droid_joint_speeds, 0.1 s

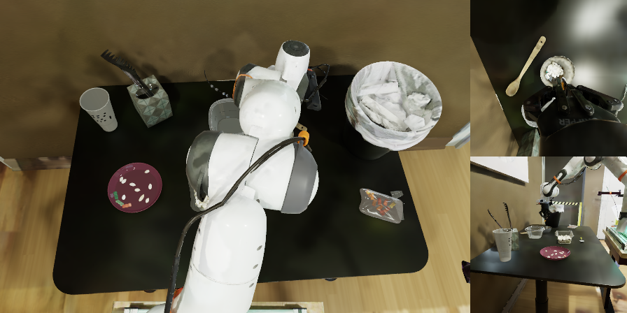R joints -15 44 -1 -89 2 133 -109, 672 -199 136, 0 0 -100, -100 -2 0, 8. Camera 33 -48 1137, 45 0 -89, 1 -100 0

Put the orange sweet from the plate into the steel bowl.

[-0.08, 0.55, 0.01, 0.19, 0.02, 0.34, -0.09, 1.00]
